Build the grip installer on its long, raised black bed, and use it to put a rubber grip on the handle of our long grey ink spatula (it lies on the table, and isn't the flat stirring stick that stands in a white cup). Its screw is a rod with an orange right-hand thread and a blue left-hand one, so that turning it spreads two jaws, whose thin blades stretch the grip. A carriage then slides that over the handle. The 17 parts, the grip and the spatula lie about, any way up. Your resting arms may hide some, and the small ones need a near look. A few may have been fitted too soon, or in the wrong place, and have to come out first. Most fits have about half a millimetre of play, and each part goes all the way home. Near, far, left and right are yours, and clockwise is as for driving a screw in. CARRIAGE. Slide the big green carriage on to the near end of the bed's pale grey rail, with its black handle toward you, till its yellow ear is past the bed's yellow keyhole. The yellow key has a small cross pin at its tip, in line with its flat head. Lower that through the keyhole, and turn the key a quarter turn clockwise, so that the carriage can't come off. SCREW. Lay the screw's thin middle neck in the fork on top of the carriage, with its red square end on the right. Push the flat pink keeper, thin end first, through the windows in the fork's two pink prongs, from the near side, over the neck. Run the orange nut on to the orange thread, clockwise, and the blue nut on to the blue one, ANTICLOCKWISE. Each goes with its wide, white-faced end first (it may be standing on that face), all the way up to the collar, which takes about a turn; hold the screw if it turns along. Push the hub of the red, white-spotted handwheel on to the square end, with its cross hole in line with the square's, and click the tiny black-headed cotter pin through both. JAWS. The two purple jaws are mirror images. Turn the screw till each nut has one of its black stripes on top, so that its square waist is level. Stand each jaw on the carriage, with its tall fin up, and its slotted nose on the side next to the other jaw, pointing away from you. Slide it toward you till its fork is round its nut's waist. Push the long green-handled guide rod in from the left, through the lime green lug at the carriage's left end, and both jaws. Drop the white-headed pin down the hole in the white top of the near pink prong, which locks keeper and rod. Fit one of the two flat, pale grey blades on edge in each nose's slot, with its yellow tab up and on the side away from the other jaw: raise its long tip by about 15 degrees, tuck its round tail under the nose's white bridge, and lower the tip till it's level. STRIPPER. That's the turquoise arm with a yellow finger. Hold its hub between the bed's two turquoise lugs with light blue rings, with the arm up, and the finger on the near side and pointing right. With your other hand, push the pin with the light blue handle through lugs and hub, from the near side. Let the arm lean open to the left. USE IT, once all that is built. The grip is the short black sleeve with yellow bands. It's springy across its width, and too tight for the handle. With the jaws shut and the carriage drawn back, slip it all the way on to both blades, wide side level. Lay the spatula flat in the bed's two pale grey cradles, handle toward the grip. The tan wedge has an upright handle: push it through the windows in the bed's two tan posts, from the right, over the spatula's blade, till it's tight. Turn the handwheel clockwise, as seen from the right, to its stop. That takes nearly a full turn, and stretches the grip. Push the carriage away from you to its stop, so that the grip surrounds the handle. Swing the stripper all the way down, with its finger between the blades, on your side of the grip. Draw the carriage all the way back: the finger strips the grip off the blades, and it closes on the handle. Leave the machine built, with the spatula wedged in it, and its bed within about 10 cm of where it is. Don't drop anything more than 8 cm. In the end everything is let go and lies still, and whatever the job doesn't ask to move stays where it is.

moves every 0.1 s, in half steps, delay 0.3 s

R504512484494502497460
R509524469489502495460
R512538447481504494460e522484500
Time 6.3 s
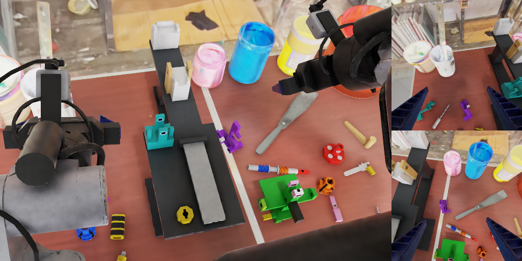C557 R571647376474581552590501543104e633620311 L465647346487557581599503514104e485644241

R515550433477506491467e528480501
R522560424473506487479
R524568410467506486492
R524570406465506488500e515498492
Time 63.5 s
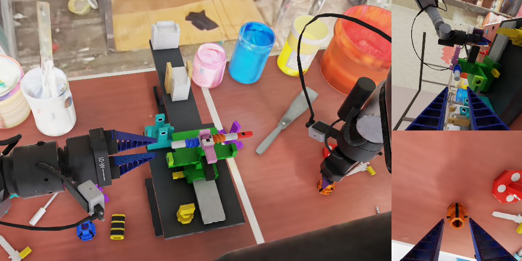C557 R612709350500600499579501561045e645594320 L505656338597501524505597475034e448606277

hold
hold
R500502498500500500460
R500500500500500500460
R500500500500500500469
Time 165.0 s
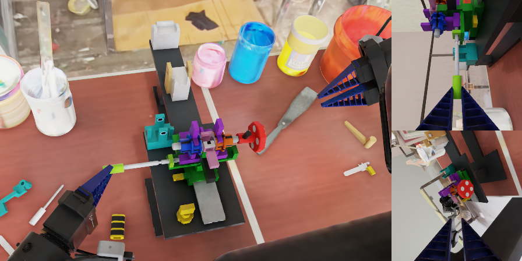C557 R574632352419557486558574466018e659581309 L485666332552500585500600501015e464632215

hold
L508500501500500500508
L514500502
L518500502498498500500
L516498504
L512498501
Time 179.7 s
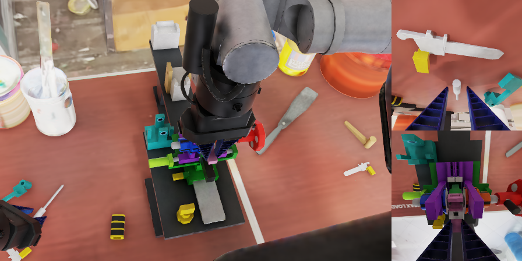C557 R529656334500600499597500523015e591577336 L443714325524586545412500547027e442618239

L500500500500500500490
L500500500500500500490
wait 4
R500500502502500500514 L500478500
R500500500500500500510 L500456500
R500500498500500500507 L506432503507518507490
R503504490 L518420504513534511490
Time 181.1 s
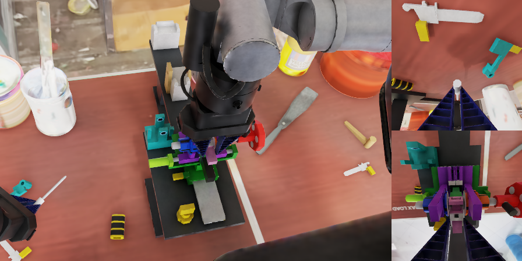C557 R528655335499600501597501523025e591576336 L446700326526585546421491561011e437610235

R530460499490508515500 L563414511531562526490e494482485
R557464510483516530500 L571420514533562528490
R588472524475524542500 L579426513533562528490
R600474525472526553500 L577426512533560528490
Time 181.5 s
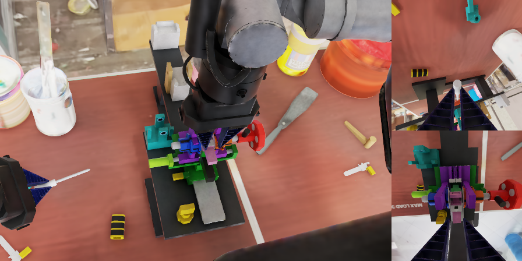C557 R529648336497600500598503522025e596573336 L455680329533580549462464585011e434603232

R610476528472530555500 L579424513535560528490
R610476528470532555500 L579424513537560528490
R599478529472530551500e621520409 L579426513539558530490
R593482530475528546500e583520423 L577426514541556531490
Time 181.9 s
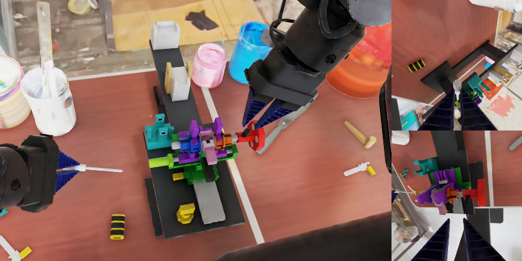C557 R546640343462592489592538502025e631574331 L470665332540575552511440579011e432599232

R572484522478524540500 L579426513541556531490e501506524
R562492521481520530500 L577426512541554531490e503508530
R541496511486512521500 L583424511545554531490
R530498505491510513500 L584428507545554531490
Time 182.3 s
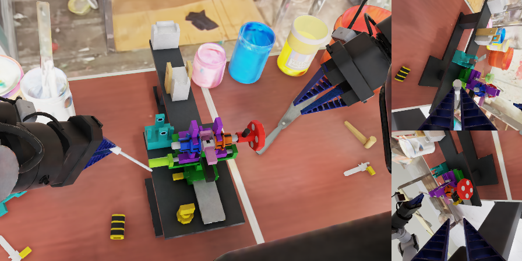C557 R566633350429569485570568478025e655577314 L486650335546570555554429545011e431597236

R512500497493504507500 L589436496545552531490
R503504494 L589438492547550533490
R497502494 L593444482547550533490
R497502494 L593446480549548533490
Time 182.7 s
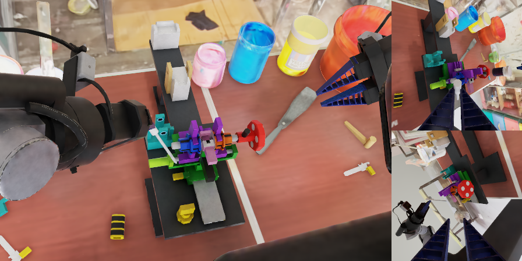C557 R574631353419558487558574467025e659578309 L503635337553563557579438495011e432597243

R497504494 L584464489545542529490e519522548
R497504492 L570480500541538527490e523530547
R499502494 L538508516534530522490
R498502496 L513528530528524519490
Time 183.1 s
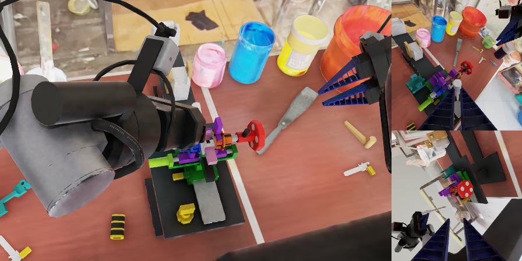C557 R574631353419557487558574467025e659579309 L521624335558556559581469450011e433598252

L497532526517514512490
L498522516509508507490
L497510508504504502490
L500504502
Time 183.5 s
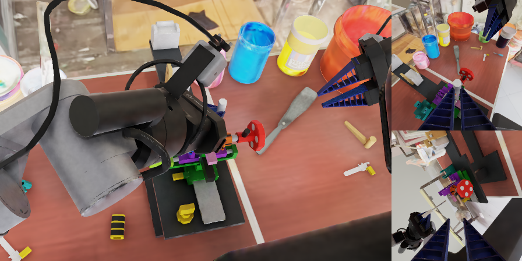C557 R574632353419557487558574466025e659579309 L528624339562551560571495430011e436602257

hold
hold
hold
L498508500
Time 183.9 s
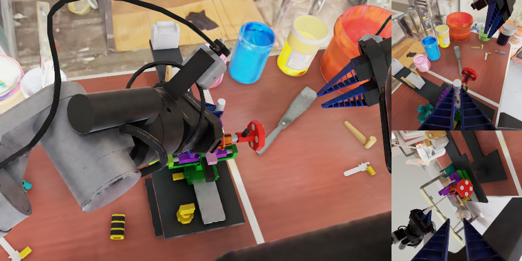C557 R574632352419557486558574466025e659579309 L528627341563550559568500427011e437603257

L498512500
L496514498498498502490
L498512498
L500506498
hold
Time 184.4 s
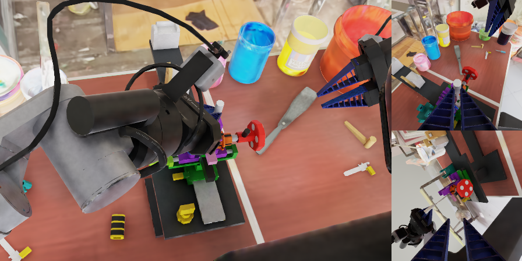C557 R574632352419557486558574466025e659579309 L528628341563550559569500427011e437604257

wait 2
L502502498
L502504498
L500508498
L500508500
L500508500
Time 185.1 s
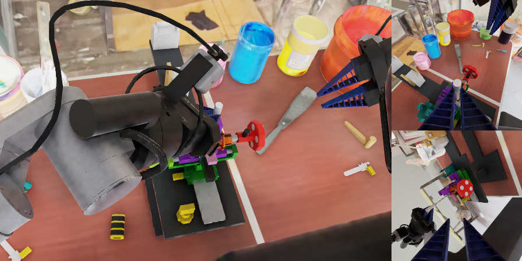C557 R574632352419557486558574466025e659579309 L528630341562551559569500428011e437604257

L500508500
L500510500
L500510500
L500516500
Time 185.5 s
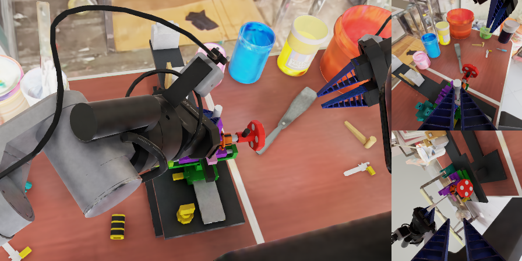C557 R574632352419557486558574466025e659579309 L528631340562551559569500427011e437605256

L500522500
L500524500
L500524500
L500524500
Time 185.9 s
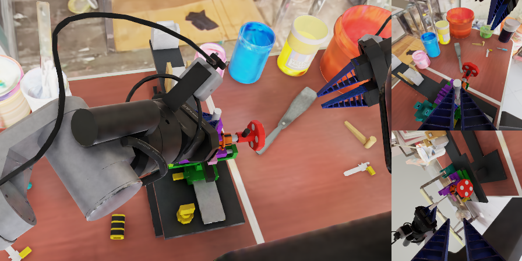C557 R574632352419557486558574466025e659579309 L528634340562551559569500427011e437606255

L500524500
L500524500
L500524500
L500524500
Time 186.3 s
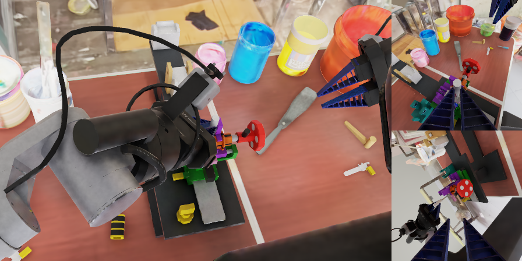C557 R574632352419557486558574466025e659579309 L528638340562551559569500427011e438609254

L500522500
L498516500
L498512500
L500512500
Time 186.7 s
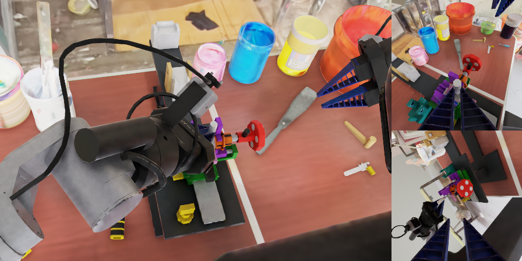C557 R574632352419557486558574466025e659579309 L528643340562551559569500427011e439610253

L500514500
L500512500
L500512500
L500512500
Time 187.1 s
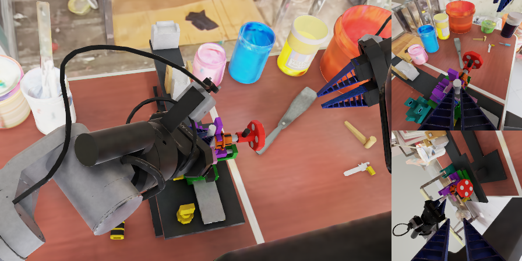C557 R574632352419557486558574466025e659579309 L528646340562551559569500427011e440612252

L500506500
hold
hold
hold
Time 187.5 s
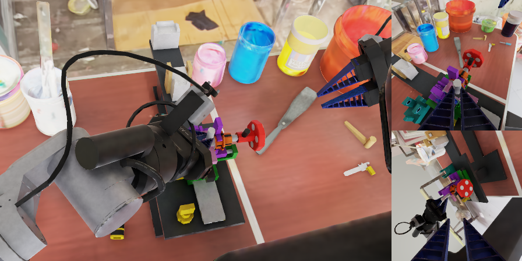C557 R574632352419557486558574466025e659579309 L528647340562551559569500427011e440612251

R483506492507498493513 L500502500500502500514
R464510482514494483513 L500502500500502500510
R439514469521486472507 L498502500500500500507
R424520461526484465500
R403522449533480457500 L492494495
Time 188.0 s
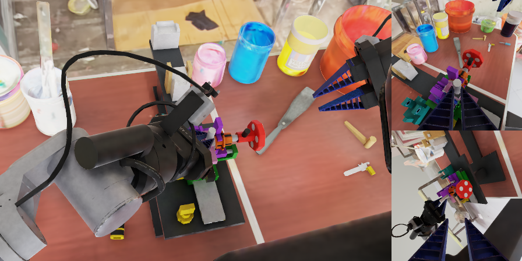C557 R573633352420559487559573467030e659579309 L528648340563551559568500427013e440612251

R394526442537476452500 L487490491
R386522441539472452500 L478482479
R389526444537474452500 L471474471
R401526449535476456500 L457494469483488490500
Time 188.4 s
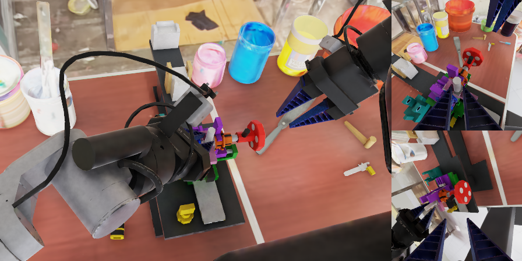C557 R556639344445583495583555487037e649575318 L527648340563551559569500427020e439611250

R416530459533478457500e300504542 L447518470468476478500
R450542480526484465500e350514514 L437540471457466471500
R479554494521488472500 L429552472447458468500
R497546506516494480500 L424554474447454468500
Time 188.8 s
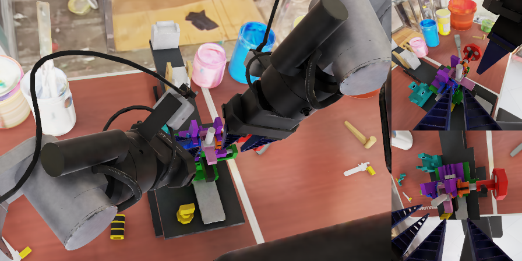C557 R534646332476596511596523513037e617576335 L519645334562552558572490432020e434604243

R500530502509496487500 L424554474449454468500
R501512506505498492500 L427556472449452468500e502494462
R500502504 L424556474449450468500e504500464
R499498506 L427554472451450468500
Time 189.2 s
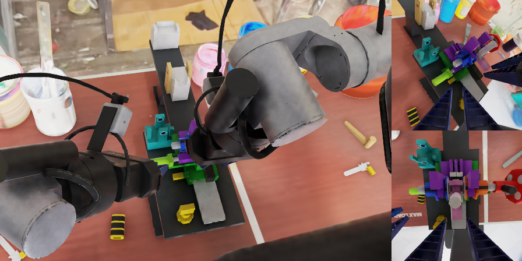C557 R529655330492597523597502523037e595578336 L505656328558560556581452467020e432599235

L423554471451448470500
L423556471453448471500
L425556472455446473500
L425556470455444473500
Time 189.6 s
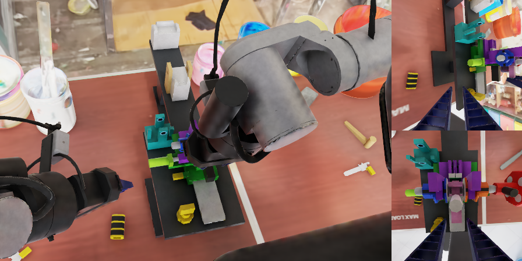C557 R529656330494597524597500523037e593579336 L490667322553567552569430519020e432598228

L425554470455444473500
L425556470455442473500
L425556470458442475500e507516491
L427558468458440475500e509520491
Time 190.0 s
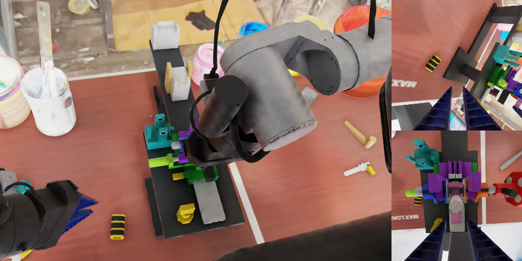C557 R529656330494597524597500523037e593579336 L475678316548573549536433565020e433597225

Re500490500 L427556472460438476500
Re500488500 L426554474462438476500
L429554472462438476500
L435548473466442480500
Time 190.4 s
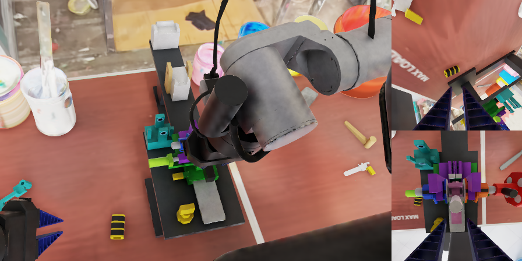C557 R529656330494597524597500524037e593578336 L460689310542579544490456589020e434600224

L438544477472446483500
L452536483477458485500
L462532484481466490500
L473520493489474493500
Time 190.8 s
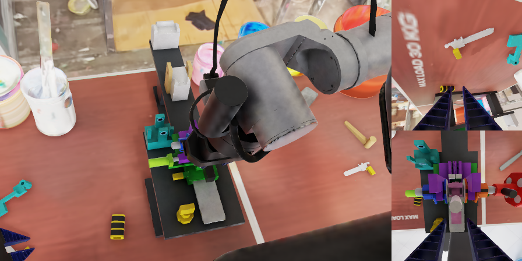C557 R529656330494597525597500524037e593577336 L445700304536584540445485582020e435602225

L483514494492484495500
L492506499496492498500
hold
hold
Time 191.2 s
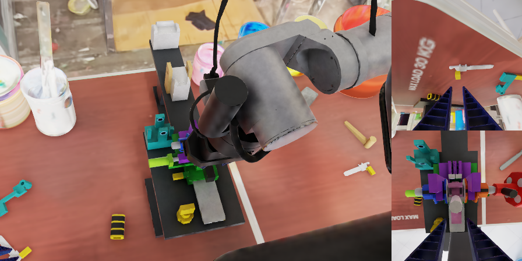C557 R529656330494597525597500524037e593577336 L438706301533587537427499568020e435604227

hold
R498514504
R497526506
R499536508
R499536508
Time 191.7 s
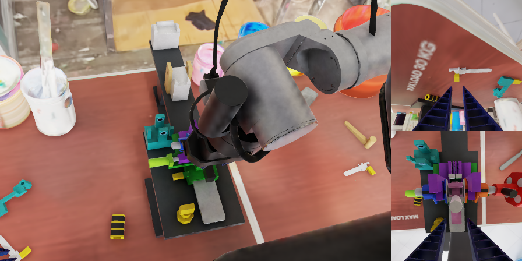C557 R529656331494597525597500523037e593578336 L437706301533587537426500567020e435604227

R499530506
R498524504
R498518502
R500514500
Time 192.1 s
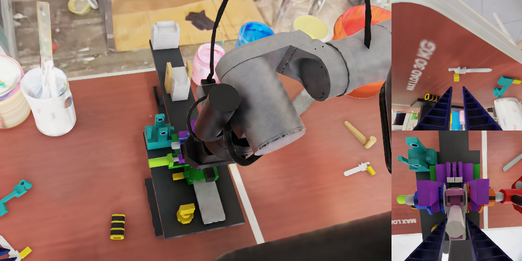C557 R529663333494597525597500523037e593581336 L437706301533587537425500567020e435604227

R500506500
hold
hold
hold
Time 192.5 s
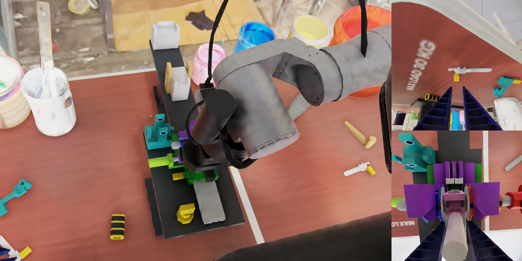C557 R529666333494597525597500523037e592582336 L437706301533587537425500567020e435604227

R498502500500500500463
R498502500500500500463
R498500500500500500477
R500500500500500500485
R500500500500500500485
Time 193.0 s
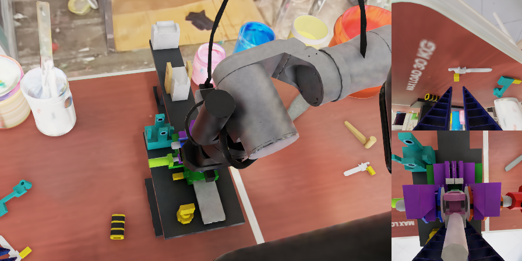C557 R529666333494597525597500523019e592583336 L437706301533587537425500567020e435604227

R500500500500500500485
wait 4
R500500496
R503500490
R504500482
R504500478
R505500474
R507500471
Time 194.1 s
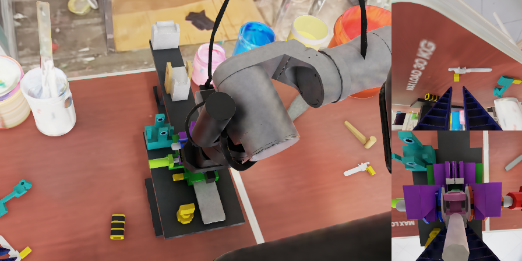C557 R529666332494597525597500523016e592583336 L437706301533587537425500567020e435604227

R507500469
R507500469
R507500469
R507500469
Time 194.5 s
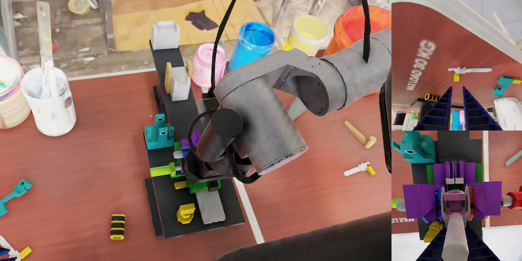C557 R530666328494597525597500523016e592583336 L437706301533587537425500567020e435604227

R507500473
R507502473
R505502476
R504500478
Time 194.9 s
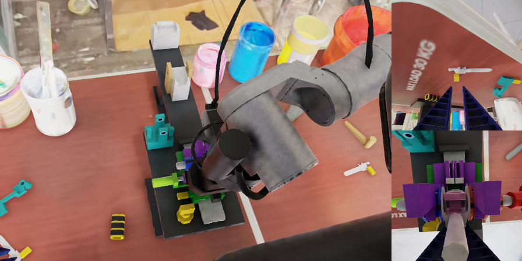C557 R531666322494597525597500523016e591583335 L437706301533587537425500567020e435604227

R504500478
R504502484
R503502490
R503502492
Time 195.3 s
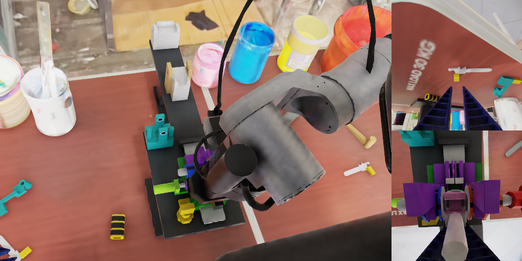C557 R532666319494596526597500523016e590584335 L437706301533587537425500567020e435604227

R501502494
R501502494
R501502494
R501502494
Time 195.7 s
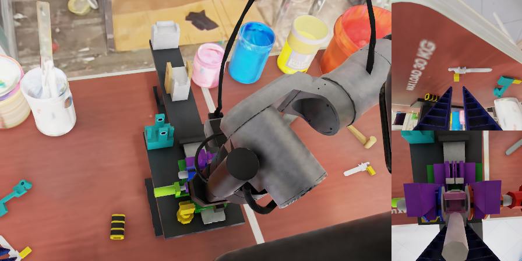C557 R532666318494597525597500523016e590584335 L437706301533587537425500567020e435605228

R501500494
R501500494
R501502494
R500502496
R500500496
R500500496
R500502496
R500502496 L506512505500502500513
L513524509500502498513
L515530512500500498507
L511532511
L507526509
L505520509
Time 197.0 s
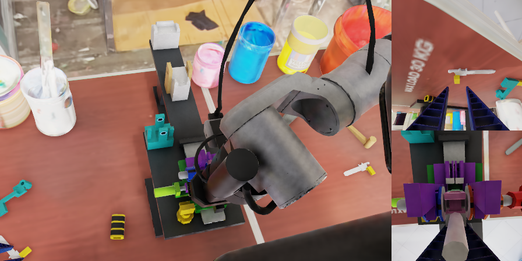C557 R532666318494597525597500523016e590584335 L439708302534586538426500567032e436607229

L501514506
L502510504
L500506500
hold
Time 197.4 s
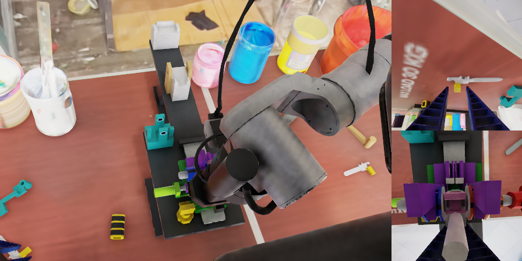C557 R532666318494597525597500523016e590584335 L441714304534586538426500567032e438611232

hold
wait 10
L498500498500502500467
L498500498500502500467
L500500500498500500482
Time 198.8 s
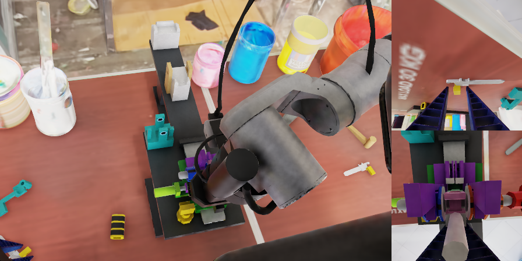C557 R532666318494597525597500523016e590584335 L441715305534586538426500567032e439612233

L502500500500500500490
L502500500500500500490
L500500498500500500490
hold
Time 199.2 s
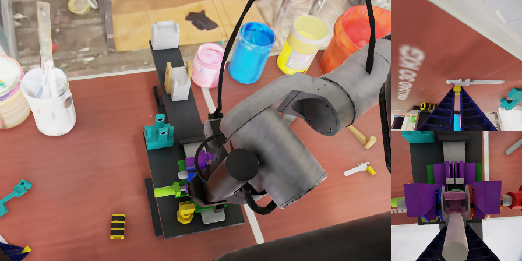C557 R532666318494597525597500523016e590584335 L441715305534586537426500567011e439612233

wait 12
R500500498500500500514 L500478500
R500500500500500500510 L500454500
R500500500500500500507 L523432511508504497490
R499498508 L548420517515508492490
R499488506 L576410518522512486490
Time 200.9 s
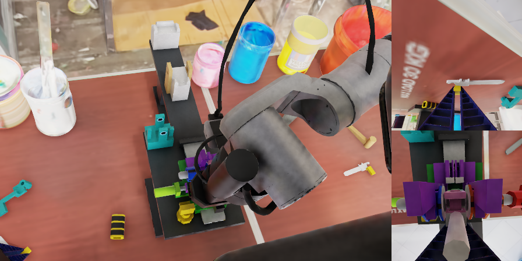C557 R532666318494597525597500523017e590584335 L441714304534586537426501567011e438611232

R502480502 L592404524530514485490
R500466498 L600404523530516483490
R502456496 L600402523530516483490
R501458472500494516500 L598402525532516483490e516510462
